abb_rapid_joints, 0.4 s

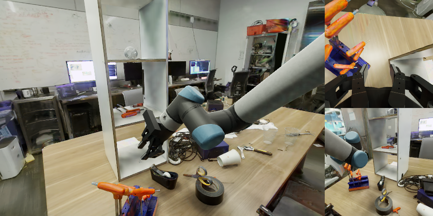R joints -189 -80 126 -163 -62 -85, 565 162 277, 48 40 -79, 88 -21 43, 43. Camera 90 410 613, 78 -56 -30, -59 -81 -1
MoveAbsJ [-189.0,-80.4,126.3,-163.5,-62.4,-85.4], vmax, fine, tool0;
g_MoveTo 42.5;

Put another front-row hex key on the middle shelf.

MoveAbsJ [-187.3,-86.5,133.9,-153.4,-62.9,-66.1], vmax, fine, tool0;
g_MoveTo 42.6;
